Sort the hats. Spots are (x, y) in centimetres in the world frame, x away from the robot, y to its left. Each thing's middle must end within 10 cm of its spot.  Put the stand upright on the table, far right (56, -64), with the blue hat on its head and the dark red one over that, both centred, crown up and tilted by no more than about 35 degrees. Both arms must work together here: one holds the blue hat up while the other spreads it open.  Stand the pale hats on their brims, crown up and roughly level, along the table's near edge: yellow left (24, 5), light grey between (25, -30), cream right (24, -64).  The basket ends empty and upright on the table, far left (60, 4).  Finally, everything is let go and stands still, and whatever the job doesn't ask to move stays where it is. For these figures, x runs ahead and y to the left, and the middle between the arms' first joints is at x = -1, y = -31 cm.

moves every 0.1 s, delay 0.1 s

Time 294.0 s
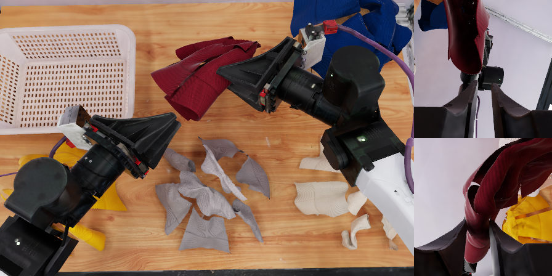C574 R507625318421520558518598492028 L486621294560515579480408533017

L501503501
L501503501
L500502501
hold
hold
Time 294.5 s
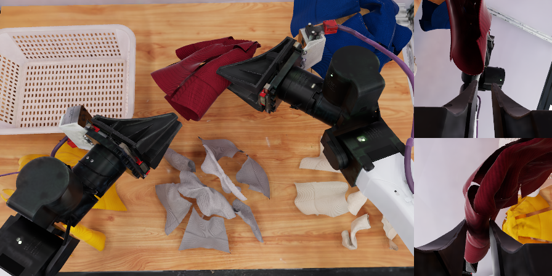C574 R507625318421520558518598492028 L487622294560516578480408534017

hold
L505502506502499497500
L510504511503498492500
L515506517504497490500
L517504519504497490500
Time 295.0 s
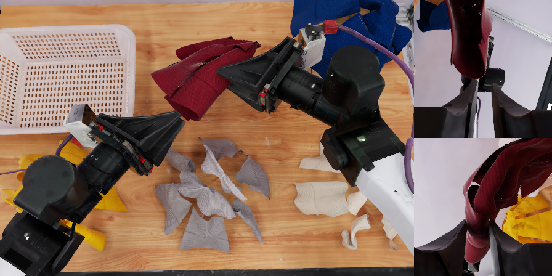C574 R507625318421520558518598492028 L489624295560514578478408533017

L514492520505497491500
L512484519505497492500
R500498498 L511484518504498495500
R498497495 L511484518503498496500
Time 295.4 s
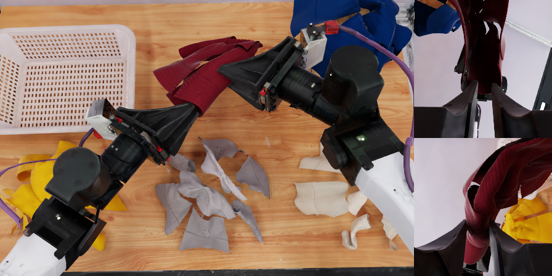C574 R508626319423521560519598491028 L493628301560510579473409532018

R496496493501496501490 L508485514503498497500
R493496490501495501490 L504486510502498497500
R492496489501494501490 L501488507501498498500
R492496489501494501490 L501488506501498498500
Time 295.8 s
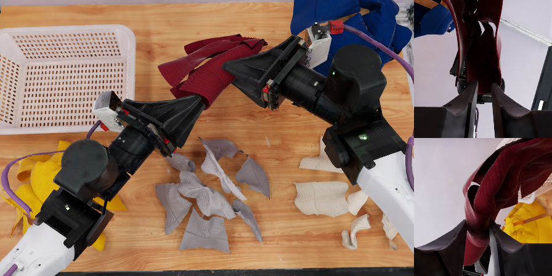C574 R509626321425521562519598490028 L495627303561508579472409530018

R492496489501494501490 L501489506501498498500
R492496489501494501490 L501489506501498498500
R492496490501494501490 L500489506501498498500
R500497498 L500494503
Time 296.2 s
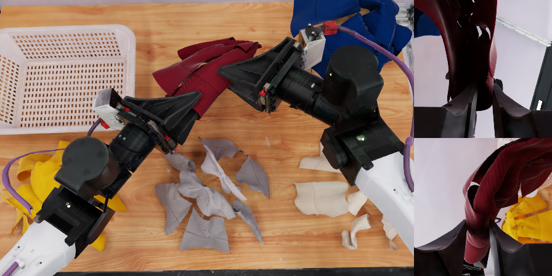C574 R506626317420520557518598491028 L496626305560507580471409530018

R510498508502505499490 L498494500
R512499512502507499490 L498493500
R511499511502507499490 L498494500
R509499510502506499490 L498494500
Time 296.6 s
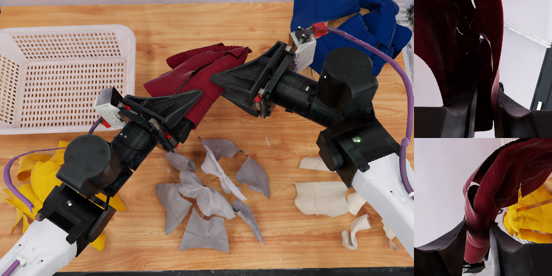C574 R504625315418520553518598491028 L496626305560508580471409530018

R508500508501505499490 L498494499
R506500506501504499490 L499495499
R504501504500503499490 L499495498
R502501502 L500495498
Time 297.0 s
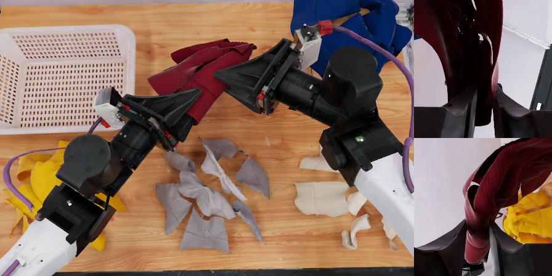C574 R506625317419519556518598492028 L496626306559508581471409530018

L500495498
L500495497
L500496498
L501496497
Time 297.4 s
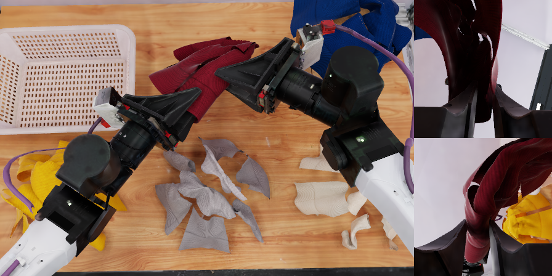C574 R506625317420519557518598493028 L496626306559507581470409530018

L501496497
L500496498
R500502500 L500496498
R500502500 L500497499
R499503500 L500497499
R499503500 L500498499
R500503500 L499496500501500500482
R500503500 L499494500501500500482
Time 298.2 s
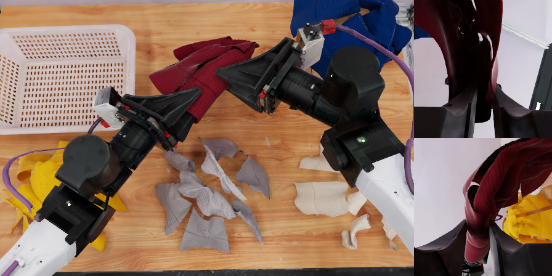C574 R506624317420519557518598493028 L496625305559507580470409530014

R500504500 L498491501501500500489
R499505500 L497486502500499497500
R499504500 L497486502500499496500
R499503500 L497486502501499496500
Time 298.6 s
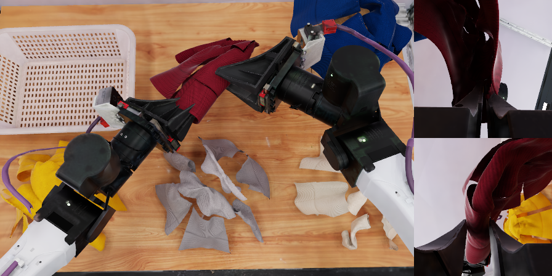C574 R506624317420519557518598492028 L496627305560509580474408530004

R499504500 L497486502501499495497
R499503500 L497486502501499495497
R500503501 L497486502501499495497
R500503501 L497486502501499495497
R500503501 L497486502501499495497
R500503501 L497486502501499495497
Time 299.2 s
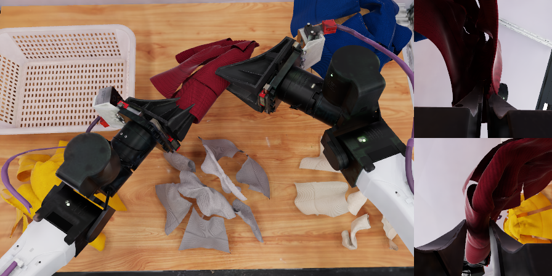C574 R506624317420519557518598492028 L496627305560510580475408530004

R500503501 L497487502501499495497
R500503500 L497487501501499495497
R499503500 L497487501501499495497
R500503500 L497487501501499496497
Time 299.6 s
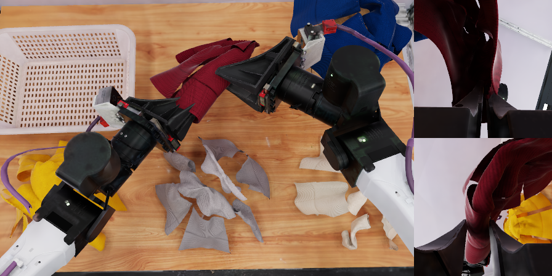C574 R506624317420519557518598492028 L496626305560510580475408531004

R500503500 L498490501503499497497
R500504500 L499492500504500499497
R499504500 L499495500505500500497
R500504500 L499496500506500502497
R500504500 L500498500507500503497
R500504500 L500500499508500504497
R500504500 L501502499509500506497
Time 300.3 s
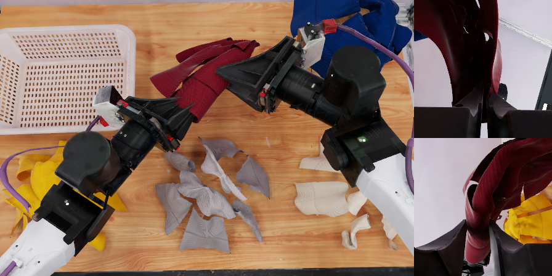C574 R506624317420519557518598492028 L496626305560510579475408531004

R500505500 L501505499509500507497
R500506500 L501506499508500506497
R500507500 L501507499508500506497
R500508500 L501507499507500506497
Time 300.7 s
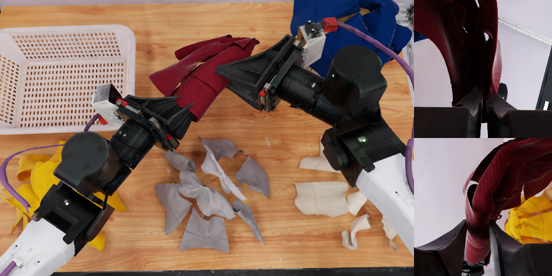C574 R506623317420517558517598494028 L496625305560508580475407528004

R500509500497500498490 L501508499506500506497
R500510500497501498490 L501508499506500506497
R500510500497501498490 L502509499506500506497
R500510499497500498490 L502509499505500505497
